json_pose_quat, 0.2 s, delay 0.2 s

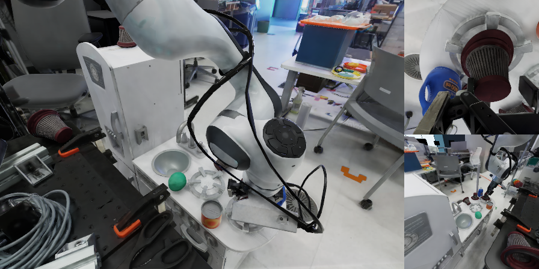R 608 -181 90, 30 21 -93, -57 82 1, 61. Camera 232 -334 595, 59 56 -59, 70 -71 3
{"arm": {"position": [0.608, -0.181, 0.090], "rotation": [0.177, -0.290, 0.939, 0.058], "gripper": 0.061}}

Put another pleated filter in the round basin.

{"arm": {"position": [0.615, -0.185, 0.089], "rotation": [0.185, -0.285, 0.939, 0.058], "gripper": 0.020}}
